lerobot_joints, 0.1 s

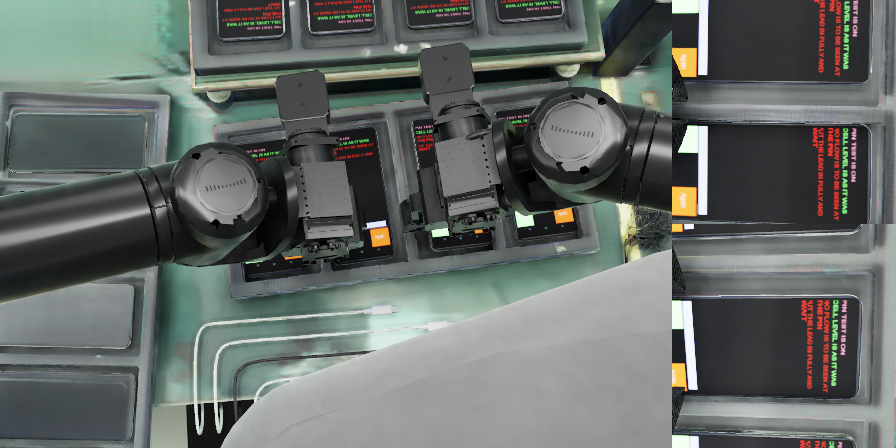R joints -52 -33 89 -94 -130 24 -73, 319 -102 26, 2 -10 -99, 6 -99 10, 63. L joints -55 32 -97 -98 136 9 69, 301 49 27, 1 -2 -100, 5 -100 2, 11. Camera 150 46 929, 19 -1 -98, -8 -100 0
{"right_j1.pos": -51.9, "right_j2.pos": -33.3, "right_j3.pos": 89.2, "right_j4.pos": -94.2, "right_j5.pos": -129.9, "right_j6.pos": 24.3, "right_j7.pos": -72.7, "right_grip.pos": 69, "left_j1.pos": -54.6, "left_j2.pos": 32.2, "left_j3.pos": -96.7, "left_j4.pos": -98.1, "left_j5.pos": 136.4, "left_j6.pos": 8.9, "left_j7.pos": 68.6, "left_grip.pos": 12}

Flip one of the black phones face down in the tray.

{"right_j1.pos": -52.2, "right_j2.pos": -33.9, "right_j3.pos": 89.3, "right_j4.pos": -94.8, "right_j5.pos": -130.1, "right_j6.pos": 24.1, "right_j7.pos": -74.0, "right_grip.pos": 67, "left_j1.pos": -54.7, "left_j2.pos": 32.4, "left_j3.pos": -96.9, "left_j4.pos": -98.1, "left_j5.pos": 136.4, "left_j6.pos": 8.7, "left_j7.pos": 69.2, "left_grip.pos": 0}
